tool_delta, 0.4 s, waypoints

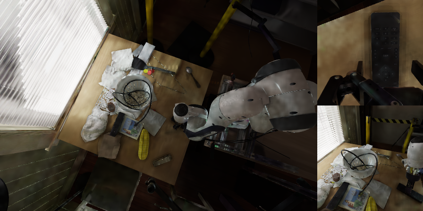R 175 1061 52, 16 98 -14, -66 0 -75, 77. Camera 1101, 1 99 16, 100 -1 0

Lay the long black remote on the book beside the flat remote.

R501499527501500500501
